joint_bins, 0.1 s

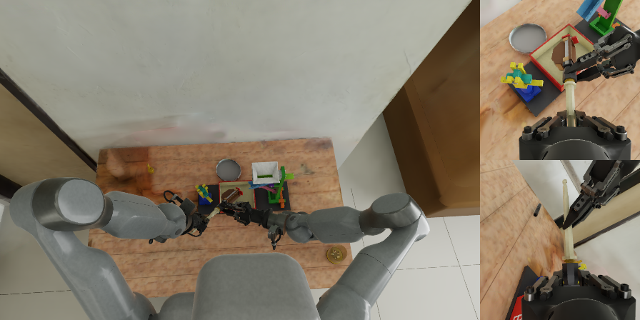R joints 26 43 -114 107 0 12 35, 408 34 136, 35 90 -25, 50 4 87, 25. L joints 102 76 -45 -130 -135 -2 -9, 358 88 162, 29 -31 -91, -67 -75 4, 13. Camera 48 -18 1272, 44 -2 -90, -4 -100 0

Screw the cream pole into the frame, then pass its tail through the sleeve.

128 128 128 128 128 128 128 0 128 128 128 128 128 129 128 0
